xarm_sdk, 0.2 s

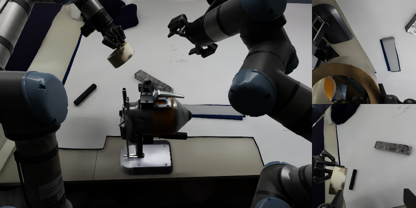R 450 -119 524, 60 36 -71, -20 -79 -57, 88. L 601 74 393, -28 -62 -73, 93 -35 -6, 19. Camera -120 -1 896, 65 -6 -76, -4 -100 5
right.set_servo_cartesian([450.5, -118.6, 524.1, -141.1, -24.0, -32.3])
right.set_gripper_position(850)
left.set_servo_cartesian([600.5, 73.8, 392.7, -175.4, 42.6, 72.4])
left.set_gripper_position(180)

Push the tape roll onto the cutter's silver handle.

right.set_servo_cartesian([458.8, -80.2, 536.5, -137.0, -22.6, -35.4])
left.set_servo_cartesian([581.7, -15.4, 445.2, -167.2, 48.0, 89.0])
left.set_gripper_position(0)
